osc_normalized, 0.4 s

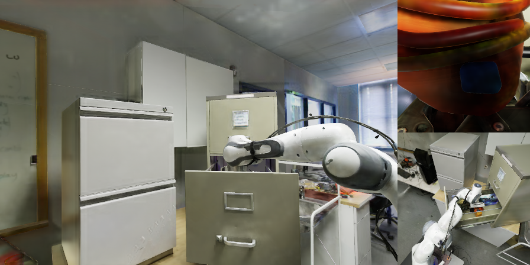R 658 -138 198, -3 4 -100, -60 80 5, 54. Camera 36 510 545, 82 -58 2, -58 -82 -2

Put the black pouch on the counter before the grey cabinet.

[0.009, 0.002, 0.269, -0.034, -0.019, 0.008, 0.41]
